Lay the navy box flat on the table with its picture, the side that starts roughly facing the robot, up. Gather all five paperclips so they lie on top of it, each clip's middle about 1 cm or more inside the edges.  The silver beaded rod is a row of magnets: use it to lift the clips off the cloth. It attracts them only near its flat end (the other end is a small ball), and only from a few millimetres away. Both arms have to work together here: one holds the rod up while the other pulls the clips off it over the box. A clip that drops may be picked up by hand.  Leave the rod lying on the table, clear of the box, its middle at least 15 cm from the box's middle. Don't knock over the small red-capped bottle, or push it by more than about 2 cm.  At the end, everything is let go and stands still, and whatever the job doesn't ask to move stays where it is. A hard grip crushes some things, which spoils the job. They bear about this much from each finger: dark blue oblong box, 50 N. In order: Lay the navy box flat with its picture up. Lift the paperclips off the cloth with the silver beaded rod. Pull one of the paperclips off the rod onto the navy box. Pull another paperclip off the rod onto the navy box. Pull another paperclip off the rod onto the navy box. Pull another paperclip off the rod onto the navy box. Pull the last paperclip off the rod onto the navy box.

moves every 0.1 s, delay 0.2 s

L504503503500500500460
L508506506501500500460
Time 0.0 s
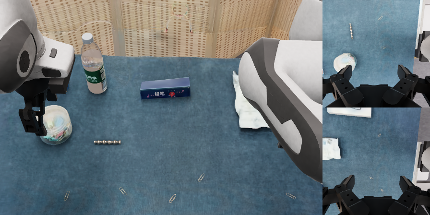C554 R560665356501600498495498400085e553578240 L435664362501600498495498400085e428579246

L519515515502499500460
L526522522502498500460
L535530529503498500460
L539532533503497500460
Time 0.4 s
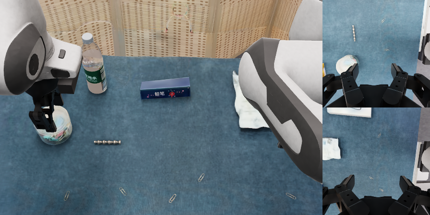C554 R560665356501600498495498400085e553578240 L440667366501600500495500400057e429577249

L541533535504497500460
L541533535504498500468
L541533536504498500478
L541534535504497500488
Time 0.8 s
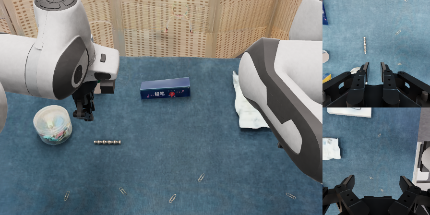C554 R560665356501600498495498400085e553578240 L456681378500600505499505400017e432572268

L540533536504497501500
L540533535504497501500
L540533535504498501500
L540533536504498500500
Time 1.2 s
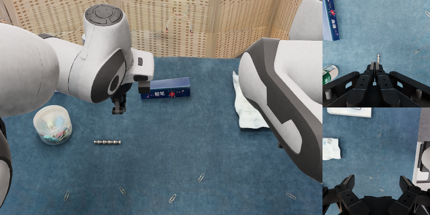C554 R560665356501600498495498400085e553578240 L473694392500599511503511401001e437572291

L539534536504497500499
L540534536504497501499
L538534536504498502499
L535534536503498501499
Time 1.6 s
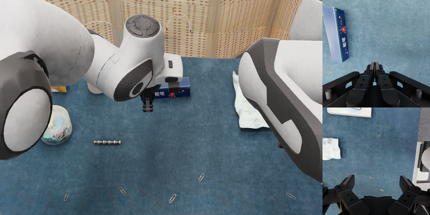C554 R560665356501600498495498400085e553578240 L492710407500599517507517402001e442580316

L520533534502498501499
L508532531
L499523521
L500514514
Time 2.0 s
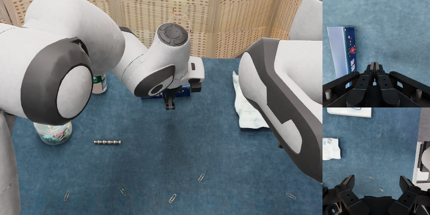C554 R560665356501600498495498400085e553578240 L501722418498598520508520402001e448590331

L501505505
L501501502
hold
hold
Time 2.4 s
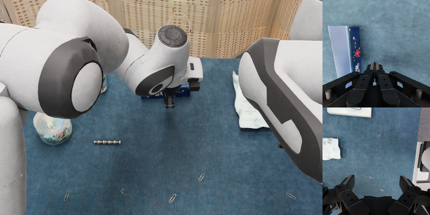C554 R560665356501600498495498400085e553578240 L501727423498598520509520402001e450595336

hold
L500503505
L499505511
L498506519501500500499
L498506522
L498501520
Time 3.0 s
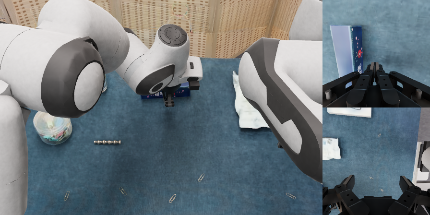C554 R560665356501600498495498400085e553578240 L501729427498598521509521403001e450597338

L499498518
L500493514
L500492513
L500493512
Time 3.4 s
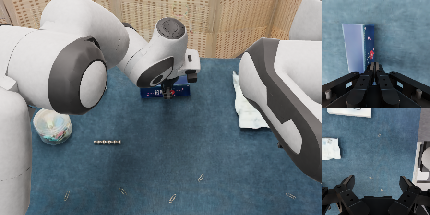C554 R560665356501600498495498400085e553578240 L500728434497598522509522403001e450600341

L499495514
L500497515
L500497516
L500496516
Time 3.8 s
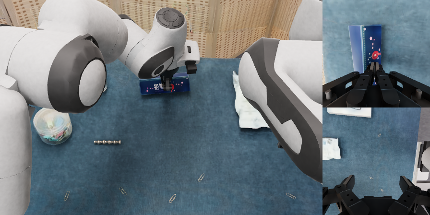C554 R560665356501600498495498400085e553578240 L499725439497598522509522403001e450601342

L499494516
L500484509
L501475501
L502474496
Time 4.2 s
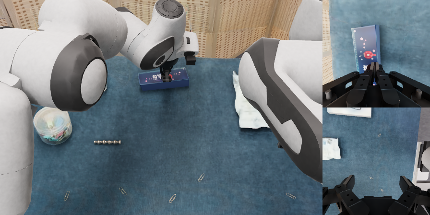C554 R560665356501600498495498400085e553578240 L499722446497598521509522403001e449603343

L500481495
L500495498
hold
hold
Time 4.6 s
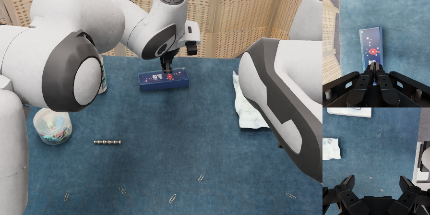C554 R560665356501600498495498400085e553578240 L499714445497598521509522403001e448600341

hold
hold
hold
hold
R498500506500499501460 L497501496499501499531
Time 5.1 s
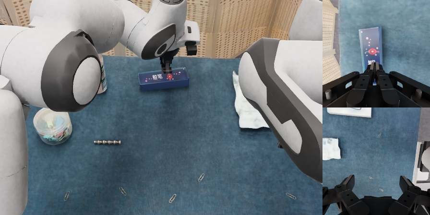C554 R560665356501600498495498400085e553578240 L499714445498598521509521403001e448600341

R496500511500499501460 L493501492499501499531
R490499527500498504463 L482503480498501498527
R486499538500496505472 L476504471498501498518
R481498552500494507482 L467506459496502496509
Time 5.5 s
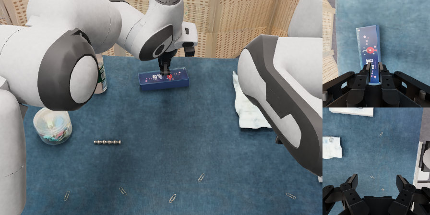C554 R559665359500600498496498400068e553577244 L497715443499598520508520402019e446598340

R479498557500494508491 L463507455496502496500
R478497561500494509500 L460507452496502496500
R479497561499494508500 L461507453496502496500
R479497561499494508500 L463507452495503496500
